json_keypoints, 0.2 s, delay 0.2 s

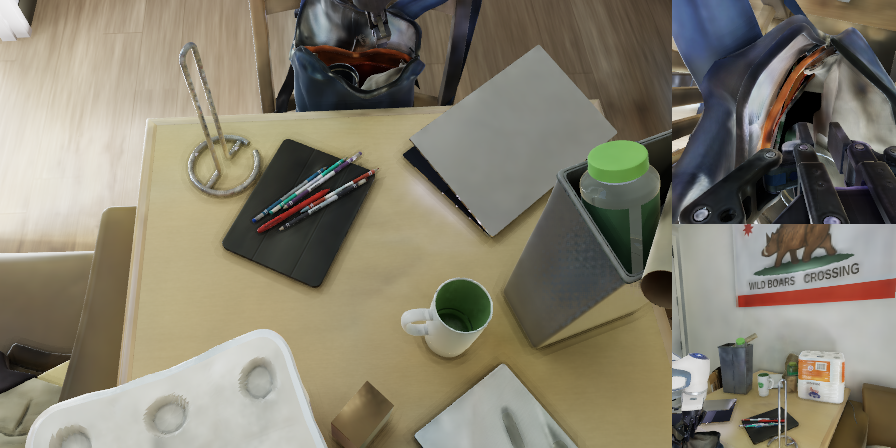R 415 79 89, -12 16 -98, 94 33 -6, 19. Camera 1281 112 974, -45 -6 -89, -14 99 0
{"arm": {"points": [428.9, 59.8, 206.7, 396.5, 72.3, 90.1, 433.4, 85.3, 87.9]}}

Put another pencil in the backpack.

{"arm": {"points": [435.3, 87.4, 248.3, 423.7, 69.3, 128.6, 457.3, 89.5, 128.7]}}
